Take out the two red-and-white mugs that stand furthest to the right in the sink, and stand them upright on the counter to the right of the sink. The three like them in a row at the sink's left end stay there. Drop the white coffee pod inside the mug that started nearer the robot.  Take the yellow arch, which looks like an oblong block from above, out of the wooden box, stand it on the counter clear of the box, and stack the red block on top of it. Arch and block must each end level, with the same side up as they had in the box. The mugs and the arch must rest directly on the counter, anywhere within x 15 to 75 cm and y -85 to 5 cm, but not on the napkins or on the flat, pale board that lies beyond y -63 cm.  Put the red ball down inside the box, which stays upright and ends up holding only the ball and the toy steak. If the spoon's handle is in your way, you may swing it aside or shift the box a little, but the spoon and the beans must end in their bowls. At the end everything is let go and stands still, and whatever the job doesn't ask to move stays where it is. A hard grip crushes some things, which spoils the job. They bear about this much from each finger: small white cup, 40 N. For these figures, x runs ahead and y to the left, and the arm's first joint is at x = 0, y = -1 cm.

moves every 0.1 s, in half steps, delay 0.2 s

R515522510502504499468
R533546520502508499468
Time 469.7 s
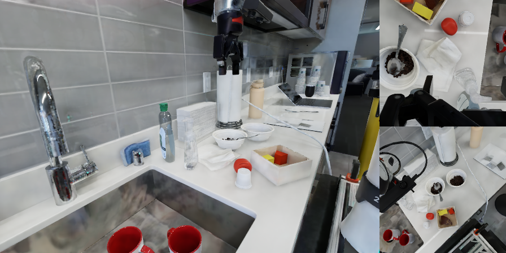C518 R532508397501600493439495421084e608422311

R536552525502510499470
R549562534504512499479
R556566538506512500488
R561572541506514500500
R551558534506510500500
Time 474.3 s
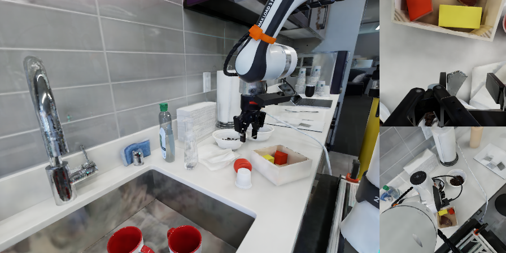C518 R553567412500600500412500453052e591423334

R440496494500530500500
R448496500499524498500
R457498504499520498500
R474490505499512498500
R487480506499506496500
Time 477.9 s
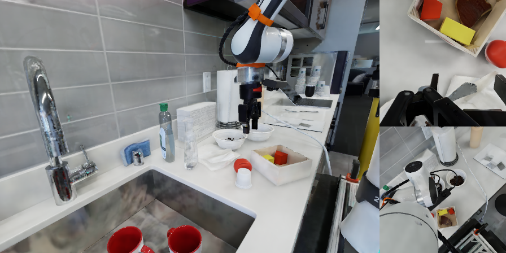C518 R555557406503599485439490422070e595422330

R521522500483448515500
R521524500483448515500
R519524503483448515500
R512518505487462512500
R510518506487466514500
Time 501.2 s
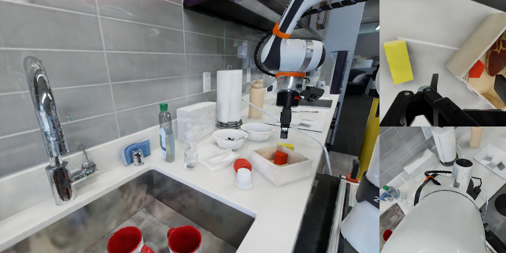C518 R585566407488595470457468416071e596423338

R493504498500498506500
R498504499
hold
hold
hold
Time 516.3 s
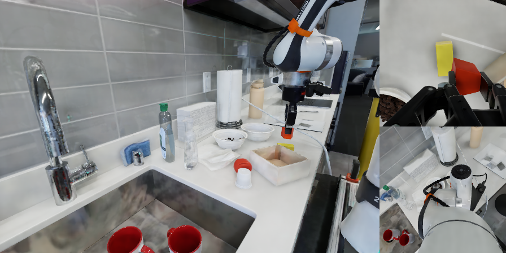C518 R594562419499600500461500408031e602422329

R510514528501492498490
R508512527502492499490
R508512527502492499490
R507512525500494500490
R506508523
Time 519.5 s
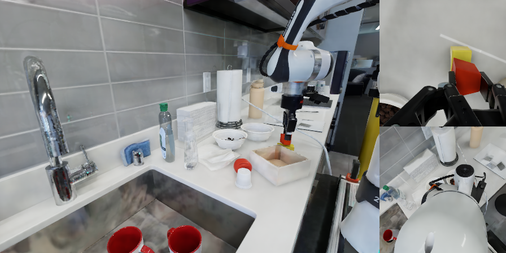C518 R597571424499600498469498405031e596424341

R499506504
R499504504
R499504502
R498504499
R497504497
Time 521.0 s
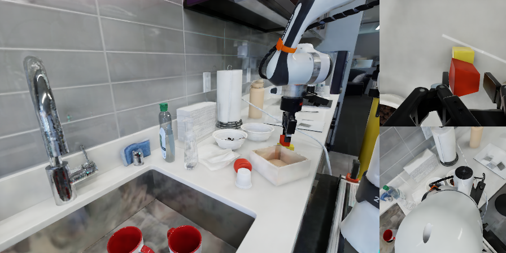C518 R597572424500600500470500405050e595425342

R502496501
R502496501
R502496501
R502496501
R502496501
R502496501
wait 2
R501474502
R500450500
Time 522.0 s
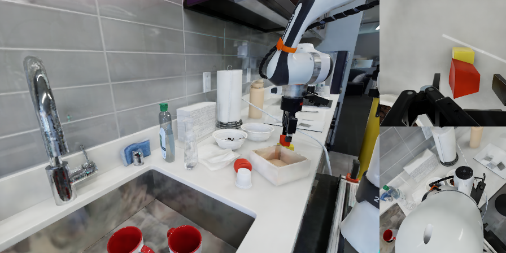C518 R597572424500600500470500405066e595424342

R484440488498512499500
R470438473495528497500
R448448454493542496500
R429462441490550494500
R420478429490554494500
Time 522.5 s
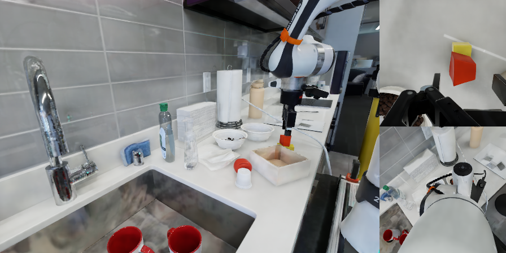C518 R595565424501600500465501406066e598423336

R417488426492556492500
R418494423491556490500
R420496423491558490500
R418498423490558488500
R418500423492558488500
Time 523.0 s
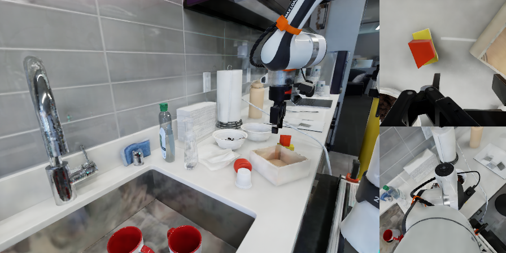C518 R581560415503600496438499422066e600422327

R418502423492558488500
R418504423492558488500
R418508423492558488500
R416510422492558488500
R416514422492558486500
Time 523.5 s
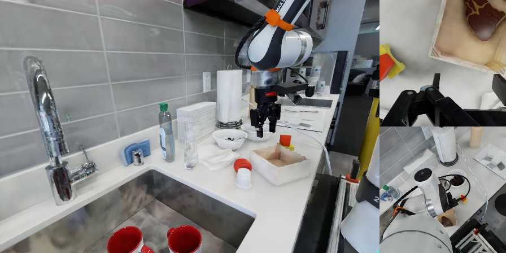C518 R567560404508599491415502447066e598421324

R416518424492558486500
R440516440493544490500
R448522448493540490500
R454526453493536490500
R456528454492536488500
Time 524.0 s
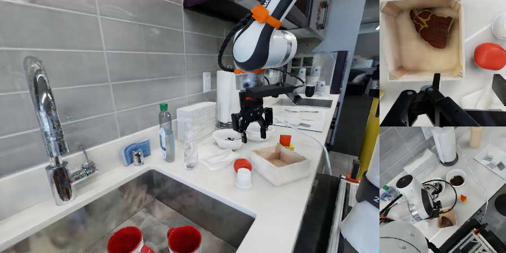C518 R553561394510599488404507474066e595421323

R460526459493530490500
R464528467493526490500
R470528473493524491500
R471530479493522491500
R472530481494520493500
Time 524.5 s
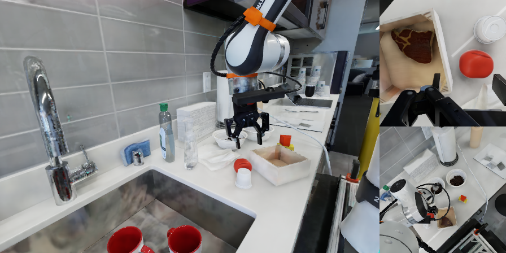C518 R548564388512598485401511490066e592421325

R472530483494518493500
R472530483495518495500
R472530483496516495500
R473526487496514495500
R476522488497512497500
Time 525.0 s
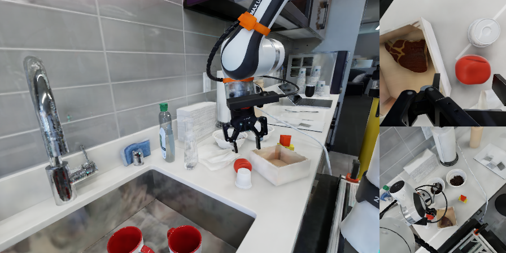C518 R546567386514598483401514498066e590422327

R479518491497508497500
R481516493498508499500
R481514493498506499500
R483514490498506499500
R485512492498506499500
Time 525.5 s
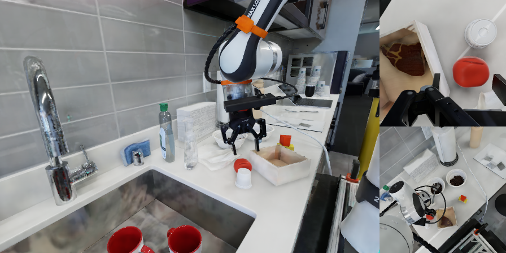C518 R545568386514597482401515501066e588422329

R488510495
R496506499
hold
hold
R502496501
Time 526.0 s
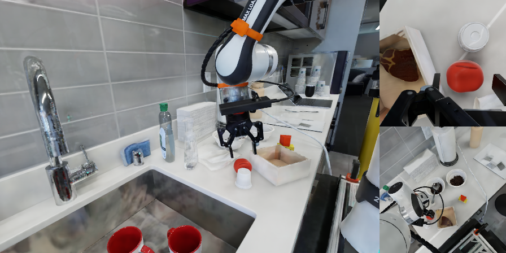C518 R542570384515597481401516504066e586423331

R502496501
R502496501
R502498499
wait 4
R502502499507508504506
R502506499516520506506
R503512497521528507500
R508516492521530509500
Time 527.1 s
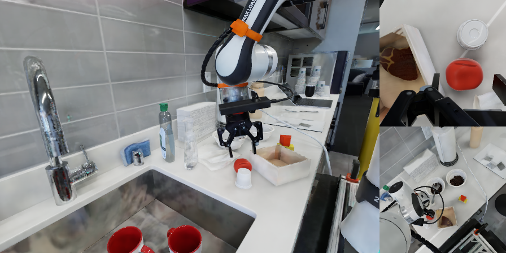C518 R542570386513597482401515506070e586423331

R509524489514520506500
R509528487509512504500
R507530490504506501500
R506530492
R505530495
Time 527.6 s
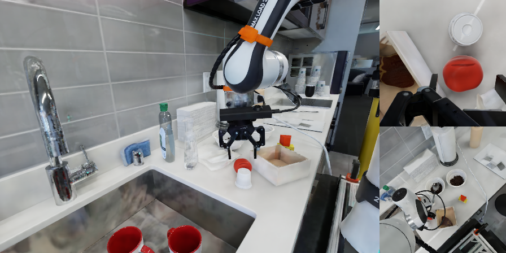C518 R542573386507599490402509520072e587422330

R503532495
R503532495
R503532495
R503530495
R503524495
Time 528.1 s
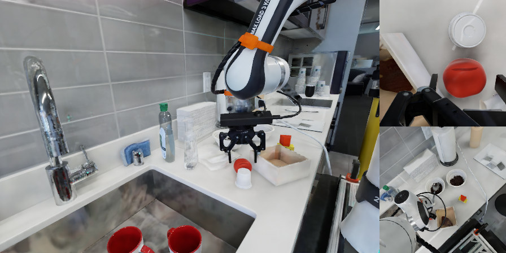C518 R542577385507599490403508521072e585423333

R503518497
R503512497
R503510497
R501508498
R501508498
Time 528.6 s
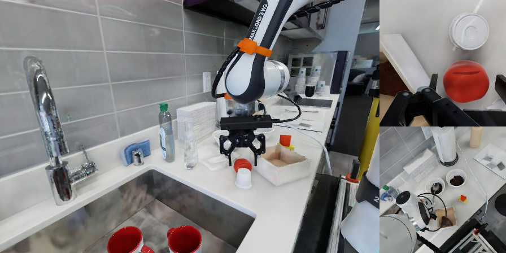C518 R542579385507599490403509521072e584424335

R503508497
R501506498
R501504498
hold
hold
hold
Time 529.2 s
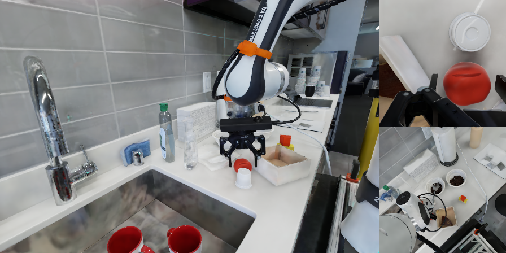C518 R542580385507599490403509521072e583424336

hold
hold
hold
hold
hold
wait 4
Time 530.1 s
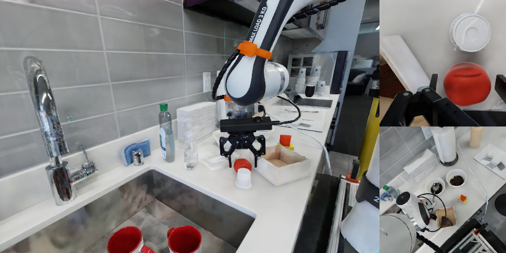C518 R543580385507599490403509521072e583424336

R500498500500500500460
R500498500500500500460
R500498500500500500460
R500498500500500500460
R502500499500500500460
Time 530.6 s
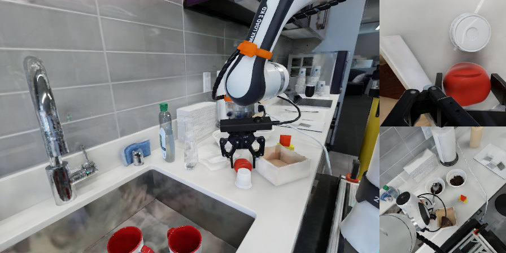C518 R543580385507599490403509521057e583424336

R502502499500500500460
R502502499500500500460
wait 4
R502480499
R502460499
R506418500500494500490
R513378501499490498490
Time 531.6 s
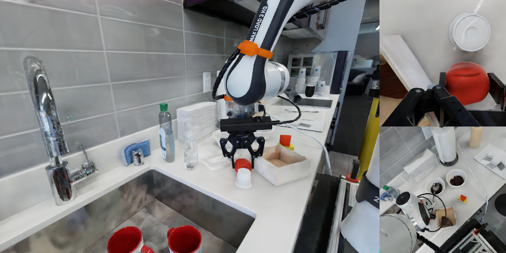C518 R542580385507599491403509521053e584424334

R535358505500486500490
R555350510500484500490
R577382516499484502490
R594416515499484502490
R592450510497486503490
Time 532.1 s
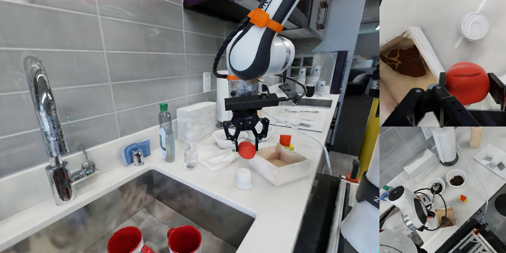C518 R547563387509599492402510517053e594421321

R591484506496486501490
R580502505496486501490
R570510505496488501490
R558510507497490503490
R540506508499490502490
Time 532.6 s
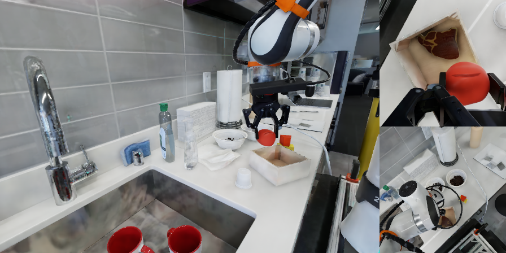C518 R563557390510599492401510511053e603422310

R527508509499492504490
R519510509499492504490
R517510510499492504490
R515512510501492504490
R515512510501494504490
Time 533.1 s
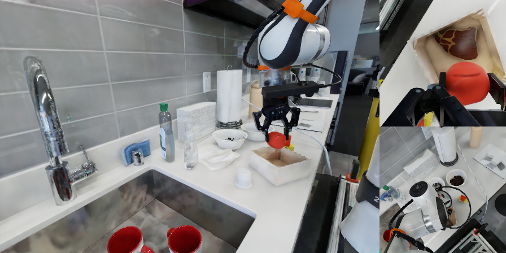C518 R571559390510599491401511508053e604422310

R513514511499494502490
R513514511499494502490
R511512511499494502490
R508510512499494502490
R503506512
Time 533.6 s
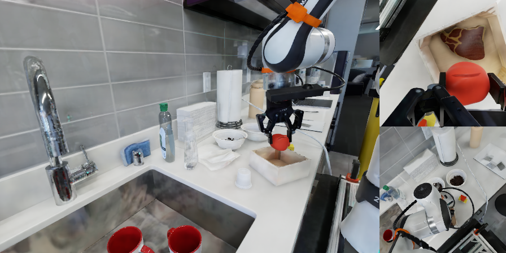C518 R574561391510599492401511506053e604422311

R501502510
R501500510
R501500510
R501500510
R498500509
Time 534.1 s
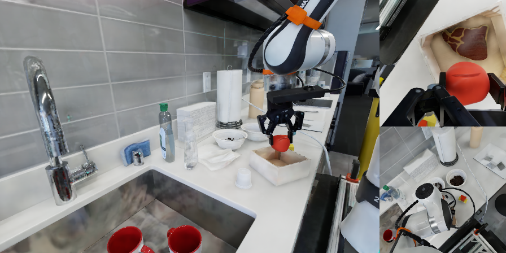C518 R575562391510599492401510505053e604422312

R498498507
R495498505
R495498504
R496498501
R496500499
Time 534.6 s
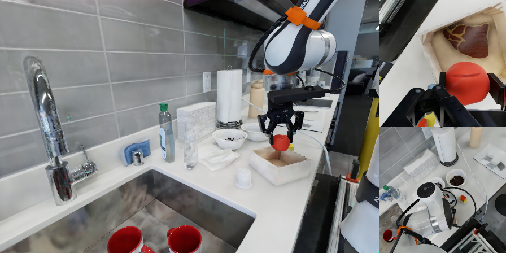C518 R575562392509599492401509503053e603422313

R497500497
R497500497
R497498497
R497498497
R497498497
R497498497
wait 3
R499514498
R498530501
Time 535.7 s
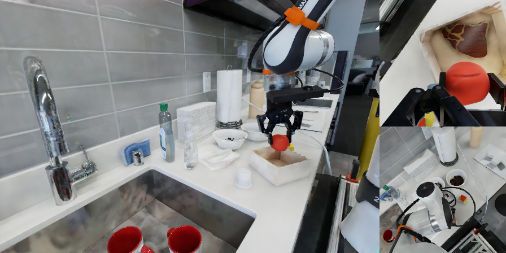C518 R575562392509599492400509503053e603422313

R498550501
R499562502
R498560501
R500556500
R500550500
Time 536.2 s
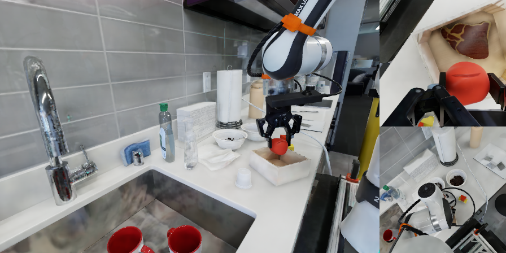C518 R574567393509599491401510503053e601421318

R498542501
R498538501
R498532501
R498530501
R498528501
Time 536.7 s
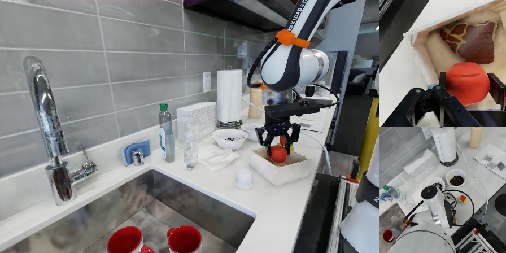C518 R575574393510599490401510503053e597421326

R498528501
R498524501
R498518501
R498512501
R498508501
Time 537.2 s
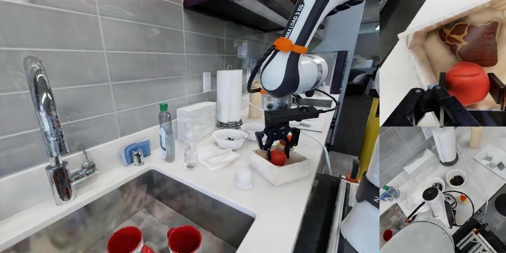C518 R575577392510599490401510503053e595422330

R498506501
R498506499
R499506498
R499504496
R501502496
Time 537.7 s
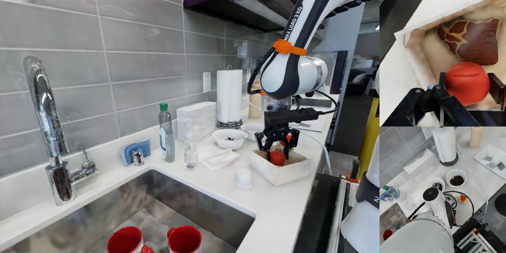C518 R574578393509599491401509503053e594422332

hold
hold
hold
hold
hold
hold
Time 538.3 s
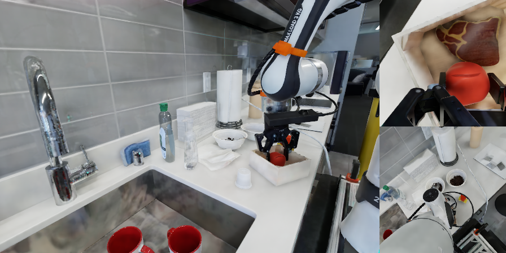C518 R574579393509599491401509504053e594422332

hold
hold
hold
R500498500500498500514
R500498500500498500513
R500498500500498500513
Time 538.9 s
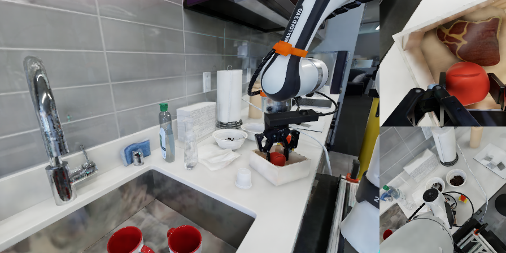C518 R574579393509599491401510503053e594422332

R500498500500498500508
hold
hold
hold
hold
